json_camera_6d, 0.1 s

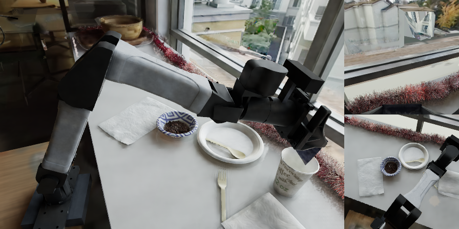R 319 45 492, 98 14 15, 4 58 -81, 63. Camera 507, 4 -82 -58
{"arm": {"position": [0.319, 0.045, 0.492], "rotation": [0.204, -0.801, -0.563, 0.043, 0.582, -0.812], "gripper": 0.063}}

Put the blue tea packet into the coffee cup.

{"arm": {"position": [0.323, 0.086, 0.521], "rotation": [0.206, -0.803, -0.559, 0.051, 0.579, -0.814], "gripper": 0.059}}
